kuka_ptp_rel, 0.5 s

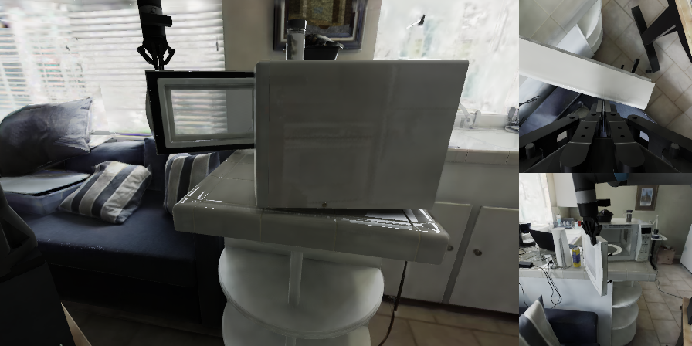R joints -160 -66 67 -85 -97 131, 562 324 300, -5 -14 -99, -94 35 0, 1. Camera 13 -541 277, 75 57 -34, 61 -79 1

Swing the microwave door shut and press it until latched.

PTP_REL {A1 -7.43, A2 -16.39, A3 21.27, A4 -7.93, A5 -1.27, A6 -21.32}
GRIP(0.0)
